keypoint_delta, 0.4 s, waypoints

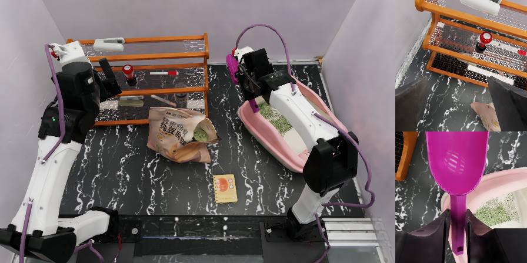R 169 732 597, -12 73 68, 92 -19 36, 21. L -296 578 498, -28 35 89, 94 -10 34, 87. Camera 934, -1 86 51, 100 1 0

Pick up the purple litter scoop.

R635492582522495509484502494 L500500500
